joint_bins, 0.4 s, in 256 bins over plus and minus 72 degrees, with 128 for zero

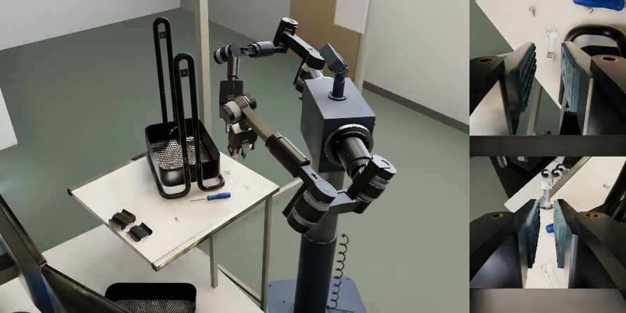R joints 17 25 -106 133 64 -38, 386 -88 241, 13 76 -64, 98 -21 -5, 11. L joints -28 58 -86 54 -82 16, 362 47 214, 3 -46 -89, 96 25 -10, 20. Camera 539 1559 1251, -9 -82 -56, -99 10 0

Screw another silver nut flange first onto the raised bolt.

152 129 140 121 153 150 0 128 128 128 128 128 128 64
